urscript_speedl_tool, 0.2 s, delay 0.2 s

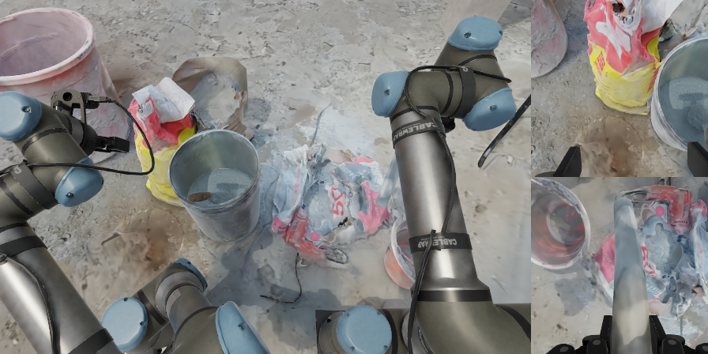R 392 629 537, 4 99 9, -93 0 36, 34. L -387 633 481, 0 88 48, 100 1 -2, 88. Camera 1245, 1 84 54, 100 -1 0

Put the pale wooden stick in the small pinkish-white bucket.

speedl(in_tool([0.029, -0.280, 0.009, -0.05, -0.03, -0.62]), a=5) # right
rq_move(255) # right
speedl(in_tool([0.000, 0.136, 0.121, -0.11, -0.59, 0.26]), a=5) # left
rq_move(64) # left
